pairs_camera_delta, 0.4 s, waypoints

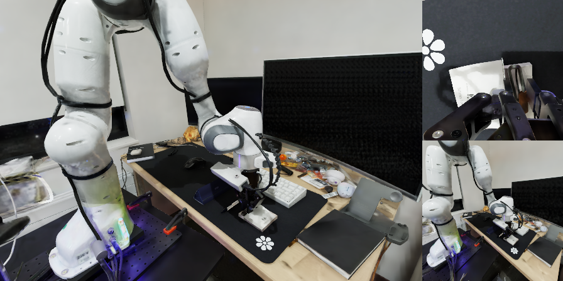R 123 232 696, 5 94 34, -55 -26 80, 24. Camera 502, -5 -93 -35

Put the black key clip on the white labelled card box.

position x=+0 y=+2 z=+3 rotation rx=+0.7 ry=-1.0 rz=-0.1 grip=-24
